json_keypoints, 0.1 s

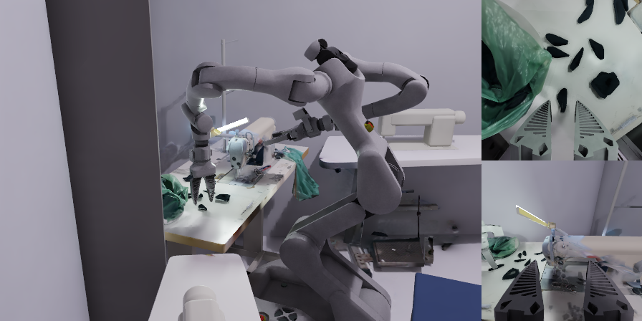R 282 -259 210, 93 1 -37, 2 -100 1, 119. L 444 132 43, 0 0 -100, -66 -75 0, 60. Camera -327 1667 840, 34 -87 -34, -93 -37 0
{"right": {"points": [171.1, -260.8, 254.7, 281.3, -189.9, 209.4, 283.5, -328.8, 210.2]}, "left": {"points": [443.9, 131.9, 163.4, 417.6, 101.8, 43.4, 470.4, 162.3, 43.5]}}

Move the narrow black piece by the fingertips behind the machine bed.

{"left": {"points": [445.4, 136.9, 163.4, 418.3, 107.0, 43.4, 472.7, 166.9, 43.5]}}
